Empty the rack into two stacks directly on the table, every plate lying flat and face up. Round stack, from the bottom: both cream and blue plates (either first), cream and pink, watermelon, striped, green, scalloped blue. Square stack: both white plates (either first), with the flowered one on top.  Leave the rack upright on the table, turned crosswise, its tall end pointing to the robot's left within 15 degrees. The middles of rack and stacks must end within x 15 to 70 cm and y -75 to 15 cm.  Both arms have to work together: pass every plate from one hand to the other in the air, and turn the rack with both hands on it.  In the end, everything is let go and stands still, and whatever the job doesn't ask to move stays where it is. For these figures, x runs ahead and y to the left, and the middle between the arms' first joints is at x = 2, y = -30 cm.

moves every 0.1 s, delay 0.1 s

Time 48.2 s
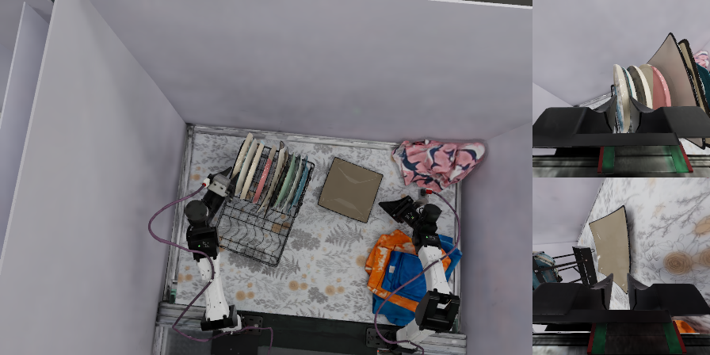C582 R611868277454557568556578472026 L472784297549513586587497451025

L495521511496498500500
L495521511496498500500
L495521511496498500500
L495521511496498500500
L495521511496498500500
L495521511496498500500
L495521511496498500500
L495521511496498500500
L500500500500500500500
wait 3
L499499500
L497498500
L495497500
L492496501
L492498502
L491501504
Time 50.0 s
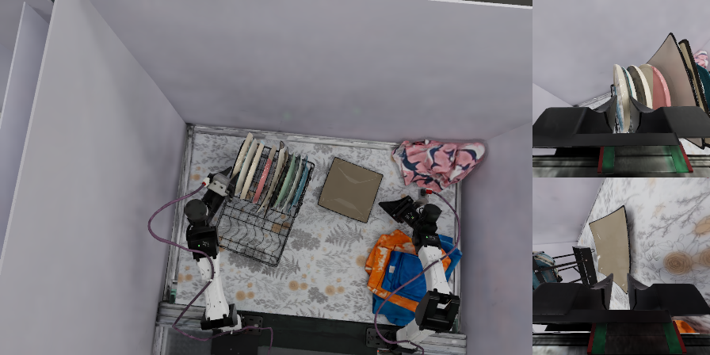C582 R611868277454557568556578472026 L472784297549515586587496451025

L491504504
L491507503
L489509499
L488510494
L486512489
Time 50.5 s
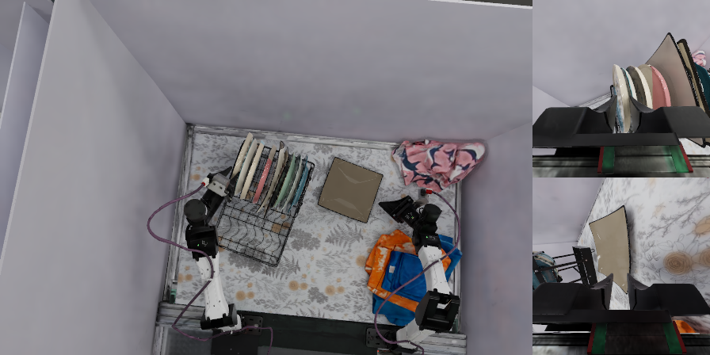C582 R611868277454557568556578472026 L473784297551512585586498449025

L484513485498498500500
L483514481497498500500
L483513480497498500500
L485494476
L487473471507499501500
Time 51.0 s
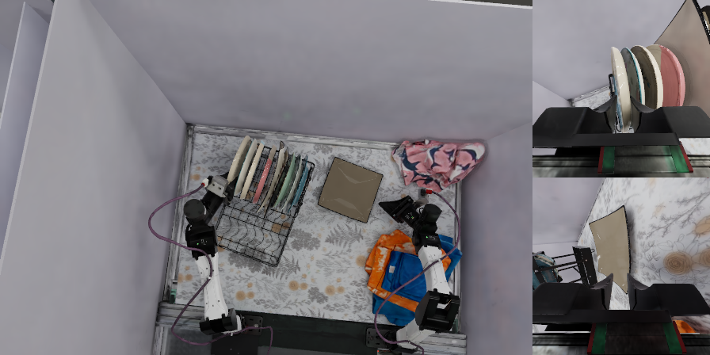C582 R611868277454557568556578472026 L470799295551521584586491450025

L488458467510499501500
L488452465511499502500
L484451460511498502500
L480454457509497502500
L480459457508497501500
